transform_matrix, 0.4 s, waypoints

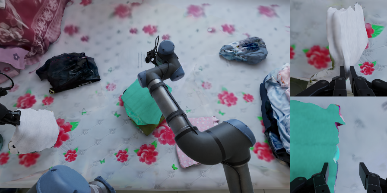R 829 -2 155, 20 7 -98, 89 -44 15, 50. L 376 644 303, 0 0 -100, 35 -94 0, 9. Camera 163 22 1062, 48 5 -88, 10 -100 0
right matrix: 0.416 0.888 0.196 0.829 0.897 -0.436 0.074 -0.002 0.151 0.145 -0.978 0.155; gripper: 0.050
left matrix: 0.935 0.354 0.000 0.376 0.354 -0.935 -0.004 0.644 -0.002 0.003 -1.000 0.303; gripper: 0.009

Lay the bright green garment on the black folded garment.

right matrix: 0.416 0.888 0.196 0.828 0.897 -0.436 0.074 -0.002 0.151 0.145 -0.978 0.158
left gripper: 0.000
